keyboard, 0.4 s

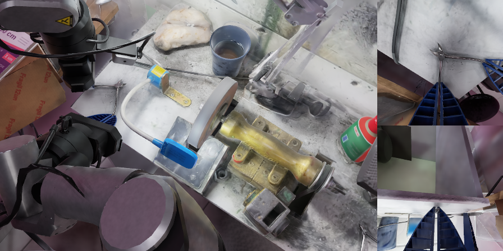R -160 735 314, 23 73 64, -94 0 34, 4. L -210 731 388, -2 100 -4, 13 -4 -99, 4. Camera 750, 0 93 37, 100 0 0

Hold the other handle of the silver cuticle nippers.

R> a4 w1 e2 x4 L> d6 s24 q24 x4
